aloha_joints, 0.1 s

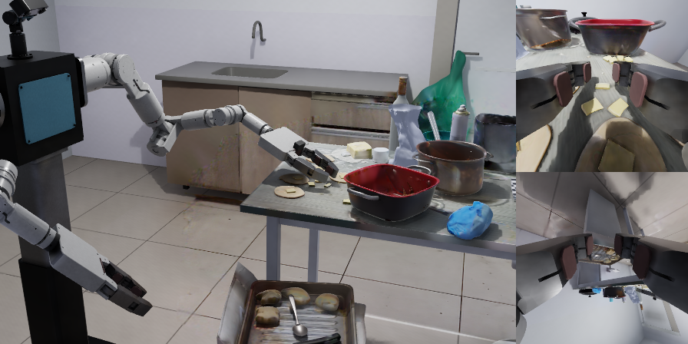R joints 119 -84 80 111 36 -99 -17, 554 -258 -64, 44 51 -74, -70 71 8, 53. L joints -95 -56 94 -106 -41 36 5, 807 534 42, 90 -24 -35, -27 -96 -3, 53. Torso joints 342. Base. Head 20 57. Camera 1305 -1280 734, -37 86 -34, 92 39 0
[-1.653, -0.974, 1.642, -1.845, -0.710, 0.627, 0.089, 0.52, 2.077, -1.468, 1.393, 1.932, 0.628, -1.730, -0.291, 0.52, 0.342, 0.000, 0.000, 0.000, 0.350, 0.998]

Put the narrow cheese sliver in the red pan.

[-1.653, -0.974, 1.642, -1.845, -0.710, 0.628, 0.089, 0.60, 2.077, -1.468, 1.393, 1.932, 0.628, -1.730, -0.291, 0.58, 0.342, 0.000, 0.000, 0.000, 0.349, 0.997]
